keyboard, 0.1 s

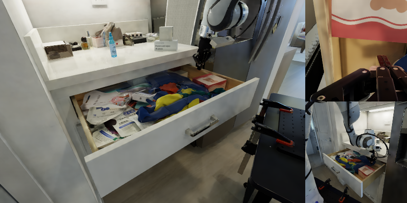R 249 270 807, -9 99 14, -83 1 -55, 0. Camera 194, -3 51 86, 100 5 0

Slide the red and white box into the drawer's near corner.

> f15
